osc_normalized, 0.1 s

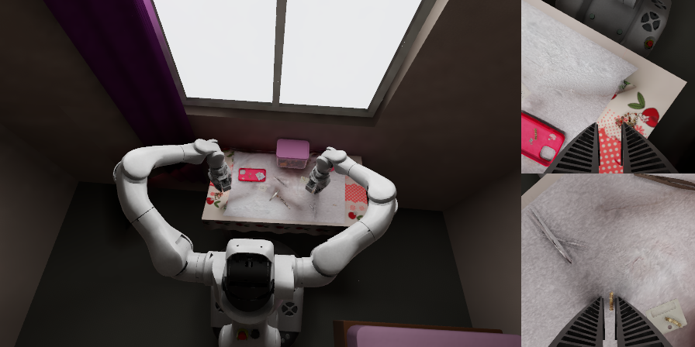R 491 -294 14, 0 1 -100, 63 77 0, 15. L 445 174 115, 0 0 -100, -47 88 0, 29. Camera -126 -44 1389, 46 3 -89, 4 -100 -1

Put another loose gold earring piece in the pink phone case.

[0.000, 0.000, 0.000, 0.000, 0.000, -0.005, 1.00, 0.000, 0.000, 0.000, 0.000, 0.000, 0.000, 0.49]
